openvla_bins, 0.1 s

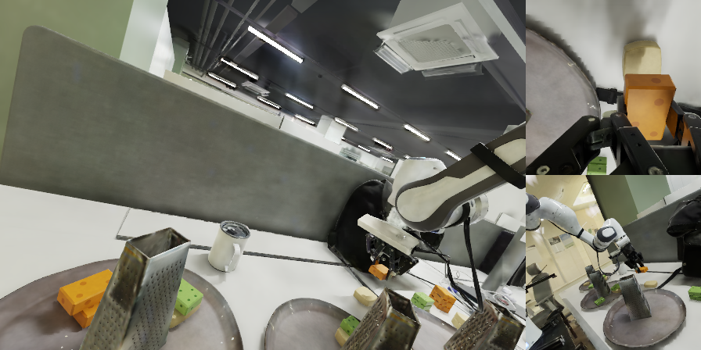R 352 284 619, -11 94 33, -50 -34 80, 41. Camera 346, 36 -92 -16

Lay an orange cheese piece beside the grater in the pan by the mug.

120 126 124 127 132 129 1
